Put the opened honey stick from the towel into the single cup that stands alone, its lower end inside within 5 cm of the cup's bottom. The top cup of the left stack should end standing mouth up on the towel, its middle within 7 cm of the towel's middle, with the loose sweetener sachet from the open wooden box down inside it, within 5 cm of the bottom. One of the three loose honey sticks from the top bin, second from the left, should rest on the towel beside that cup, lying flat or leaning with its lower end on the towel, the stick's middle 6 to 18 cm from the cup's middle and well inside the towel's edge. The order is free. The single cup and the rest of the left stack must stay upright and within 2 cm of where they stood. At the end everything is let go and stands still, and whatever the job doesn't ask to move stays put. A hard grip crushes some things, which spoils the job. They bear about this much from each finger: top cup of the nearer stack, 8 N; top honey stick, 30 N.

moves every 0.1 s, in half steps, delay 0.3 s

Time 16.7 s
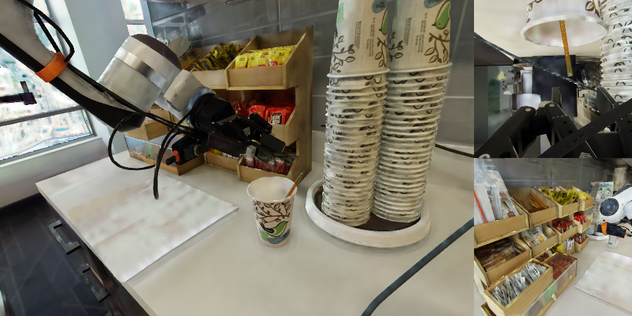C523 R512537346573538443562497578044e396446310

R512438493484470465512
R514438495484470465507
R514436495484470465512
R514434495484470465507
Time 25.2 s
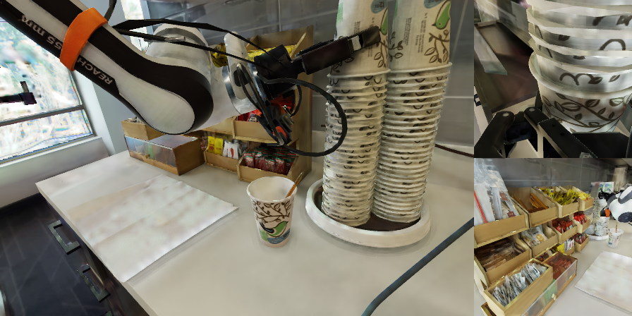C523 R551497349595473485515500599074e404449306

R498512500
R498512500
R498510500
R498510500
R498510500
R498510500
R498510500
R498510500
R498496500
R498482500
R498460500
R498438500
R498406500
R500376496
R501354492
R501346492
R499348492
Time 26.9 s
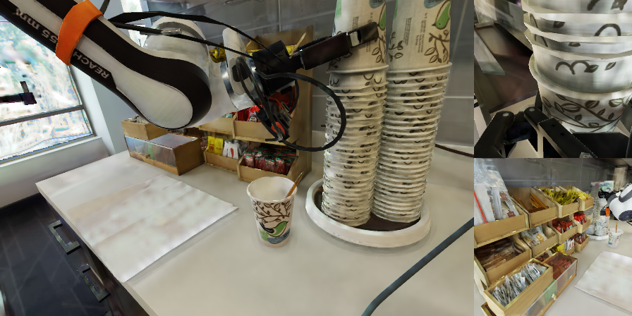C523 R551494350596474486514499599074e402448306

R499350492
R500386494
R500420494
R502448494
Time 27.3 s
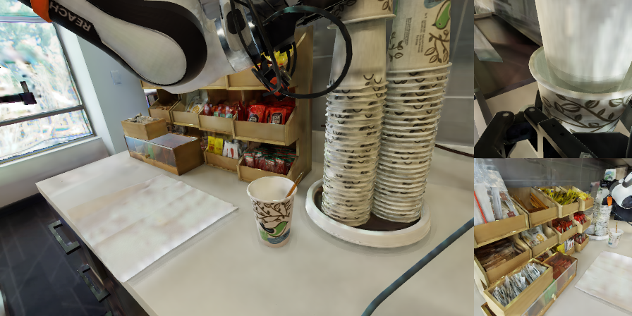C523 R551478350595473486514499599074e396446305

R502462494
R502464494
R502464494
R502464496
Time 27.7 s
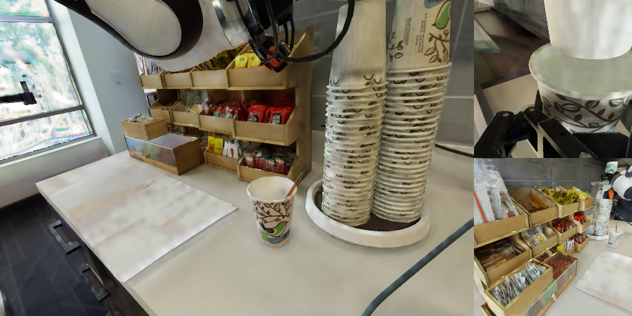C523 R551470350595473486514499599074e393445304

R500472496
R498484498
hold
R500504500
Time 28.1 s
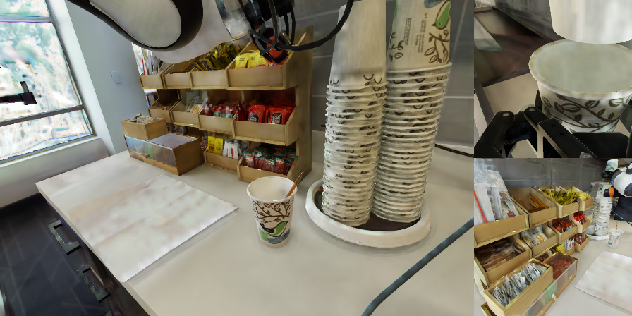C523 R551466350595474485515500599074e392444304

R500506500
R500506500
R500506500
R500506500
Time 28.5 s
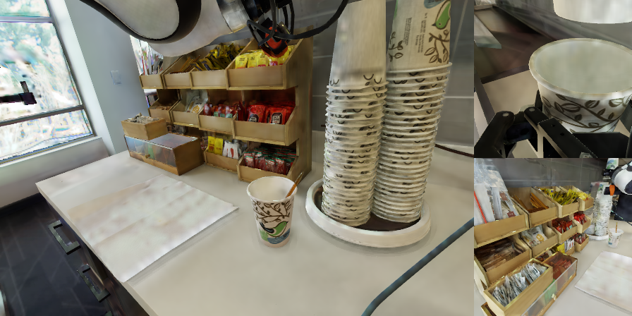C523 R551465350595474485515500599074e392444304

R500506500
R500506500
R500504500
hold
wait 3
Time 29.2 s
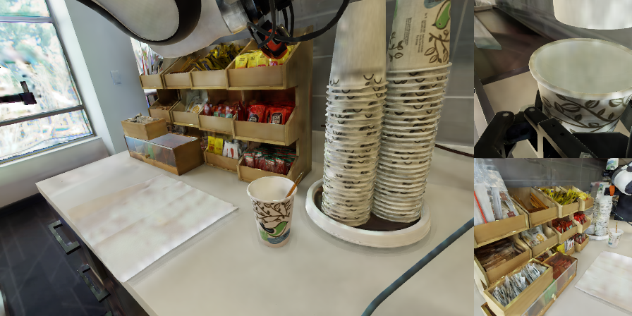C523 R551465350596474485515500599074e392444304

R470498506486502503500
R441498510474502504500
R429498513470502504500
R407494516464500504500
R393492517460500507500
R401492514464500506500
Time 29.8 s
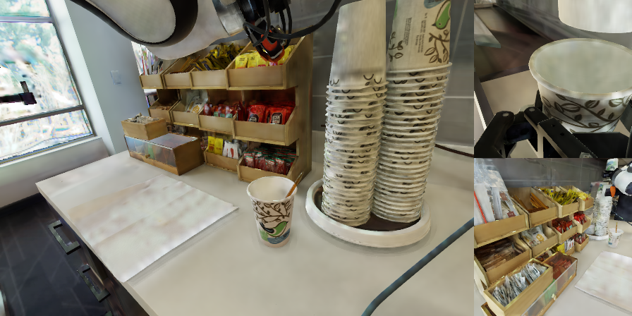C523 R549466350596475486516506599074e390444304

R397496513460500507500
R397504513454500507500
R408520510448500507500
R420530507444500508500
